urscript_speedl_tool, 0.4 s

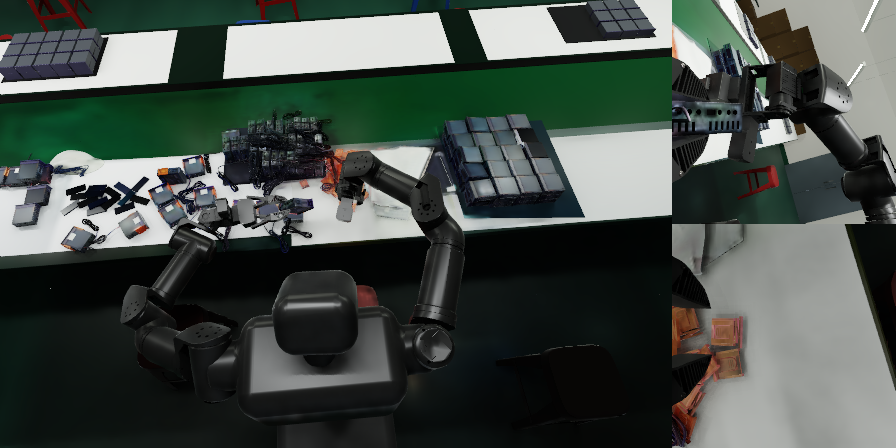R 31 1179 734, 6 97 24, -98 1 20, 38. L -179 1016 613, 98 0 18, 17 30 -94, 28. Camera 1232, -2 88 48, 100 2 0

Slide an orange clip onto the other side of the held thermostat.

speedl(in_tool([0.001, -0.002, 0.002, 0.00, 0.01, 0.01]), a=5) # right
rq_move(151) # right
speedl(in_tool([0.002, 0.000, -0.001, -0.01, -0.01, 0.02]), a=5) # left
rq_move(255) # left
